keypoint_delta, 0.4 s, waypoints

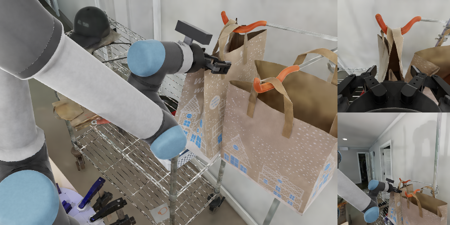R 127 536 740, 63 46 62, 70 -1 -71, 85. Camera 785, 0 71 70, 100 0 0

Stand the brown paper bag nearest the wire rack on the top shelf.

R501499501501498501501498501
